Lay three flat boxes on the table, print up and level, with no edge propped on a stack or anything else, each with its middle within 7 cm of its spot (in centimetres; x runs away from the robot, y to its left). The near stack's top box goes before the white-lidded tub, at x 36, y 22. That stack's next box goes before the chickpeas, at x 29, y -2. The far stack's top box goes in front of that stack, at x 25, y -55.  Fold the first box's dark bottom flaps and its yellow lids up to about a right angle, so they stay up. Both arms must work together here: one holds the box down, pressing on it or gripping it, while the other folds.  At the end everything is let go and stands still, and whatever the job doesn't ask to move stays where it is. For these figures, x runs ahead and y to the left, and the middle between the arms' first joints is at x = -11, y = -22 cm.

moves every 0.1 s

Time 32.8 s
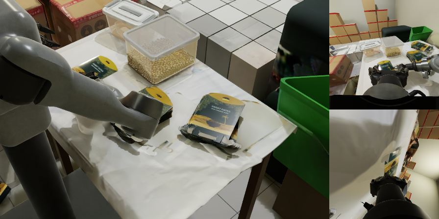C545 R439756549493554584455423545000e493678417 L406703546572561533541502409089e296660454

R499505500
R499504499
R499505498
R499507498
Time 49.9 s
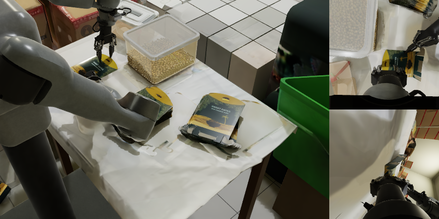C545 R438756553493550587456421542000e491679418 L442752576486598489431482430058e374651554

R501519488495500499500 L497494494e500487505
R501519488495500500500 L496496495
R501519488496500500500 L496498494
R501518488496500499500 L498500496
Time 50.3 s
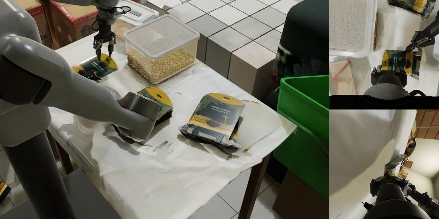C545 R438756553493550587456421542000e491679418 L441750576486598488431482430058e373647555

R501519488495500499500 L500502498
R501519488495500499500 L501506498e509494502
R501519488495500500500 L501509498e509494502
R501519488495500500500 L497506499
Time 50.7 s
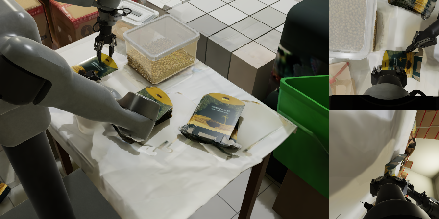C545 R438756553493550587456421542000e491680418 L442752575486598487431481430058e376646556

R501518488495499499500 L496503498
R501518488495499499500 L496500497
R501518488496500500500 L495499495
R501518488496500500500 L494496494e495490504
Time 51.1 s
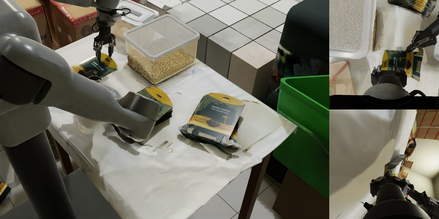C545 R438756553493550586456421542000e491679418 L441752575486598488431482430058e374645556

R501519488496500499500 L493493493e495488505
R501519488495500499500 L492494493
R501519488495500500500 L494495494
R501520488496500500500 L495496494
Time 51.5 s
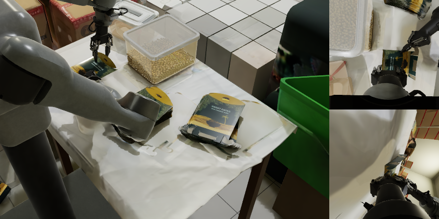C545 R438756553493550586456421542000e491679418 L438750573485598487431481430058e372642557

R501520488496500499500 L496496495
R501519488495500499500 L498496495e498491503
R501519488495500499500 L499498496e501491503
R501519488495500500500 L498499499
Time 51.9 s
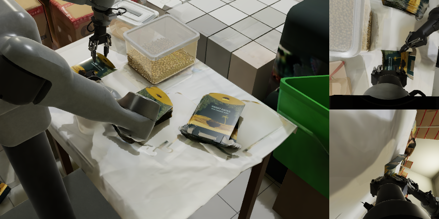C545 R438756553493549587456421542000e491680418 L437749571485598487431481430058e370639558

R501519488495500500500
R501519488495500499500
R501518488495500499500
R501518488495500500500
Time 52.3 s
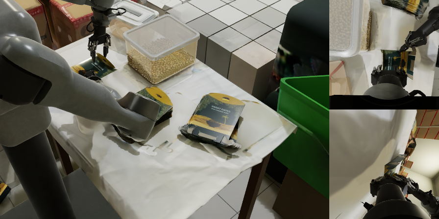C545 R438756553493550587456421542000e491679418 L436749571485598487431481430058e370639558

R501518488495500500500
R501518488496499499500
R501518488496499499500
R501519488495500500500
R501519488495500500500 L501489500
R501519488496500499500 L501479501
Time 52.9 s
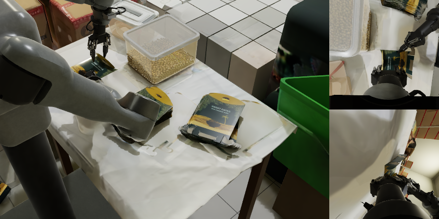C545 R438756553493550586456421542000e491679418 L436747571485598487431480430058e367638558

R501519488496500499500 L496476497505502495500
R501520488495500500500 L490479491510504490500
R501520488495500500500 L482485480512506487500
R501520488495499499500 L481489475513507485500
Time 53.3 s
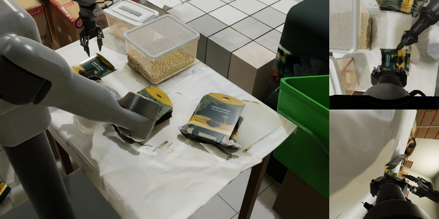C545 R438756553493550587456421542000e491680418 L432739570497600501428499431058e353633558

R501519488495499499500 L471494465512507485500
R501519488495500499500 L465497457512507484500
R501519488496500500500 L464501456511507485500
R501519488496500500500 L465505456510506487500
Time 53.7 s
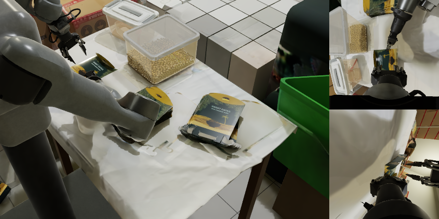C545 R438756553493550587456421542000e491679418 L418738557524594523426533441058e325626549

R501519488495500499500 L479512472505504493500
R501519488495500499500 L489519483
R501519488495500499500 L500515498
R501519488495500499500 L498513500
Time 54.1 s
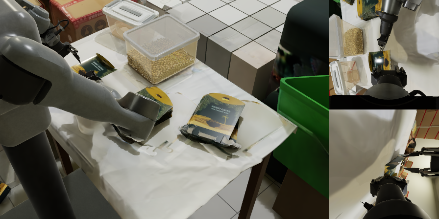C545 R438756553493550586456421542000e491680418 L414744551528593524426537444058e321625547

R501519488496500500500 L499507500
R501519488496499500500 L499503500
R501519488495499499500
R501519488495500499500
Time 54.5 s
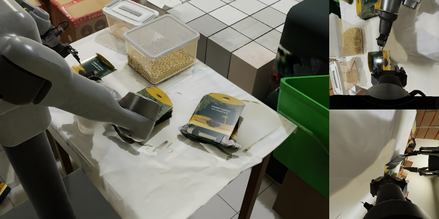C545 R438756553492549587456421542000e491680418 L413745551528593524426537444058e321625547

R501518488495500499500
R501518488495500499500
R501519488495500500500
R501519488496500500500
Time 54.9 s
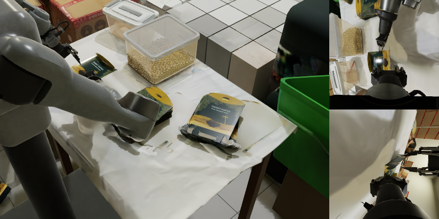C545 R438756553493550586456421542000e491679418 L413745551528593524426537444058e322625547

R501519488496500499500
R501519488495500499500 L503502502
R501519488495500499500 L506504505499499500500
R501519488495500500500 L507503506
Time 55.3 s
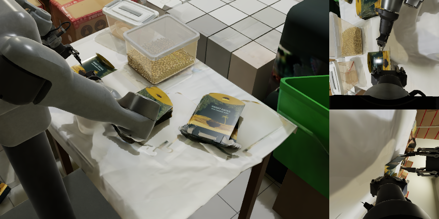C545 R438756553493550586456421542000e491679418 L414746551528593523426536443058e323626547

R501519488496500500500 L507501508
R501519488496500499500 L507499507
R501519487495500499500 L505499506
R501519488495500500500 L504499504
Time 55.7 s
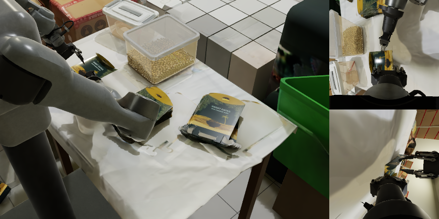C545 R438756553493549587456421542000e491680418 L417746554528593523426536443058e324627548

R501519488495500500500 L503499503
R501520488495499499500 L503499503
R501519488495499499500 L502499502
R501519488495500500500 L499496500
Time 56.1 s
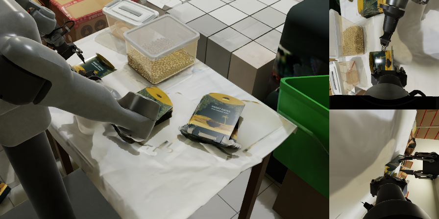C545 R438756553493550586456421542000e491679418 L417746554528593523426536443058e325627548

R501519487496500500500 L498492498
R501519487496500499500 L499493499
R501519488495500499500 L501496500
R501520488495500500500
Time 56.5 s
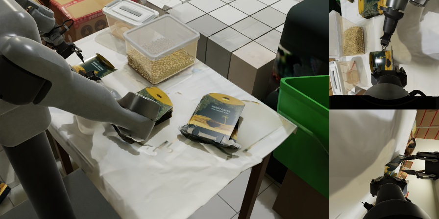C545 R438756553493550587456421542000e491680418 L417745554528593523426536443058e324626548

R501520488495500500500
R501519488495500499500
R501519487495500499500
R501519487495500500500
R501519488495500500500
R501519488495500499500
R501519488495499499500 L501487501500500501495
R501519488495499500500 L502474502499499502495
R501519488496500500500 L516481512496498505490
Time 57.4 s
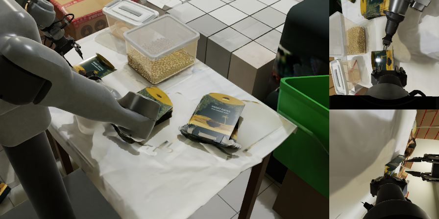C545 R438756553492550586456421542000e491679418 L417739554524595521425532441053e324625548

R501519487496500499500 L525495520493497508492
R501519487495500499500 L527501526494497508495
R501520488495500499500 L525502528494497508492
R501520488495500499500 L526503527493496509493
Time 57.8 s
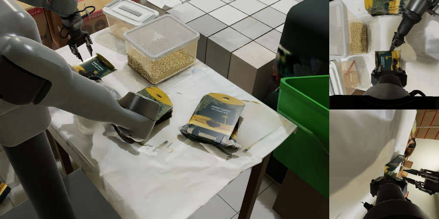C545 R438756553493550587456421542000e491679418 L425739561512598512424517437045e336630554

R501520487495500500500 L525502527494496508495
R501519487496500500500 L524504527495498506488e538516507
R501519488496500499500 L524506527495499506489e538517505
R501520488495500499500 L520507522496498505492
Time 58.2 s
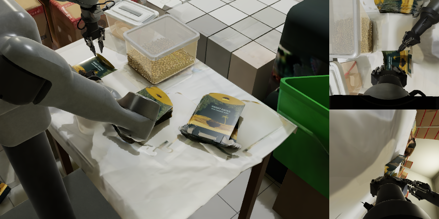C545 R438756553493549587456421542000e491680418 L437740571501600503424503435031e353636557

R501520487495500499500 L513513517498498503491
R501520487495500500500 L509516513499499502493
R501519488495500500500 L505514507499499502495
R501519488495500499500 L501514502499500501493
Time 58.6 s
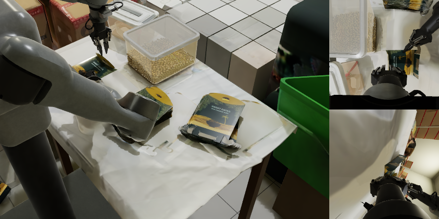C545 R438756553493549587456421542000e491680418 L441745576499600502425500434023e361639558

R501519487495500499500 L499514500499500501493
R501519487495500500500 L498513499499500501495
R501519488495500500500 L500510499
R501519488495500499500 L499508500500500500493
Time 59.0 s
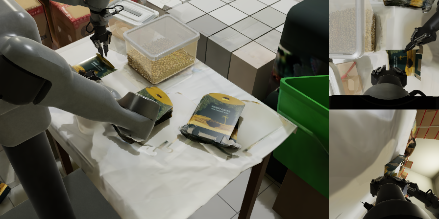C545 R438756553493550587456421542000e491680418 L441749576498600501425499434016e363641557

R501519487495499499500 L499508499500500500493
R501519487495499500500 L499508499500500500495
R501519488495500500500 L500509499
R501519488496500499500 L500508499
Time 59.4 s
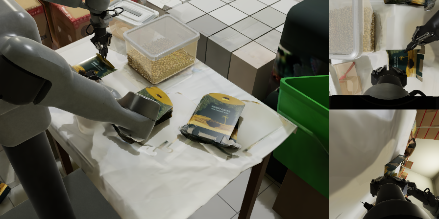C545 R438756553492550586456421542000e491679418 L441751576498600501425500434011e363641557

R501519487496500499500 L499506499499500500490
R501520487495500499500 L499504499499500500490
R501520488495500500500 L500503499
R501520488495500500500 L500502499
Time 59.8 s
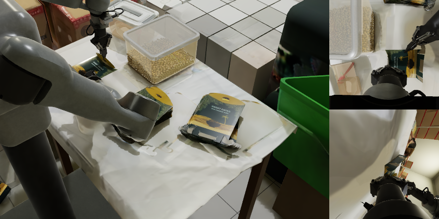C545 R438756553493550586456421542000e491679418 L441752576498600501425499434001e363642557

R501520487495500499500 L500502499
R501519487496500499500 L500502499
R501519488496500500500 L500502500
R501520488495500500500 L500502500
R501520487495500499500 L500502500
R501520487495500499500 L500502500
R506506483495500499500 L500502499
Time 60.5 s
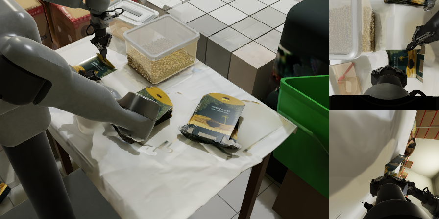C545 R438756552493550586456421542000e492679417 L441752576498600500425499434001e363642557

R510491478495500500500 L500502499
R520476470496500500514 L497497510
R527462470498500501507 L494493521501499500500
R530455470499501502506e531477460 L489493537501496500500
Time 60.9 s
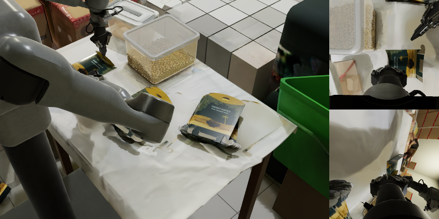C545 R443749542492555583457423547007e500673410 L440751578498600501425499434001e363641557

R532456469e527477457 L487496547500496500500
R533461465499501502500 L485497551500495501500
R535466462497501502500 L486497551501495501500
R540477458494501502506 L490499540501496500500
